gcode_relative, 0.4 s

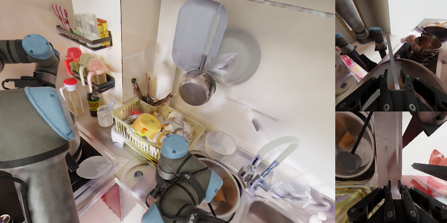R 317 -127 99, 0 0 -100, -74 67 0, 25. L 496 363 258, -77 2 -63, 8 99 -7, 41. Camera 16 -24 772, 76 -16 -62, -9 -98 15

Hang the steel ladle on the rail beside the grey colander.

T1 G91 G1 X-0.4 Y-0.1 Z-0.4 A0.0 B0.0 C0.0 S24.3
T2 G91 G1 X4.2 Y2.9 Z-5.6 A2.7 B1.5 C5.6 S41.1
